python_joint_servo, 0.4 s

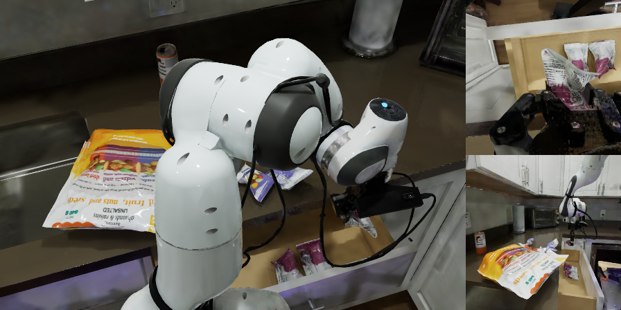R joints -7 18 -38 -137 22 148 -68, 334 -363 14, -2 1 -100, -11 99 1, 48. Camera -316 -5 1047, 64 -7 -76, -12 -99 0
arm.servo_j([-0.126, 0.316, -0.657, -2.391, 0.378, 2.580, -1.189])
arm.gripper.move(0.048)

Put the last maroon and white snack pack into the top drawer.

arm.servo_j([-0.272, 0.478, -0.461, -2.375, 0.590, 2.740, -1.420])
arm.gripper.move(0.008)
